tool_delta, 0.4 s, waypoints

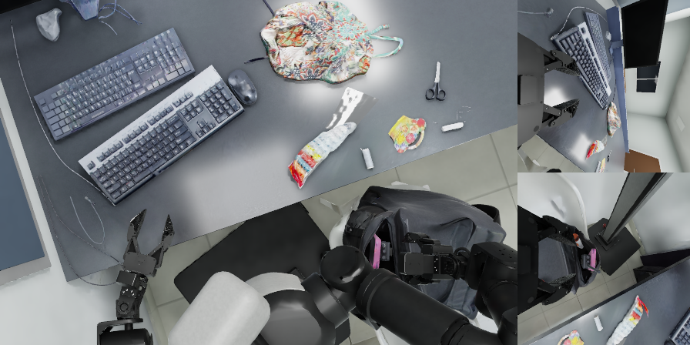R 379 1295 -174, -27 96 -4, 4 5 100, 70. L -270 1337 -67, 23 28 93, 97 0 -24, 58. Camera 1432, 0 100 3, 100 0 0

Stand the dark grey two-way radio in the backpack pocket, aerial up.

done
